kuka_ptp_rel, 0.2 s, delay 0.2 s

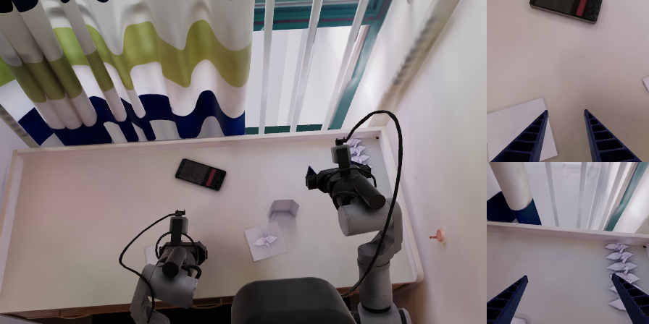R joints -27 -12 -8 -115 -14 81 -91, 535 -227 192, 80 11 -59, 13 -99 1, 103. L joints -3 17 -14 -130 6 85 72, 377 172 73, 60 -9 -79, -10 -99 4, 47. Camera 41 34 1228, 45 -2 -89, -7 -100 -1

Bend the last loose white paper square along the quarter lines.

L: PTP_REL {A1 -1.83, A2 -0.48, A3 0.54, A4 1.48, A5 -0.46, A6 4.48, A7 -2.03}
L: GRIP(54.1)
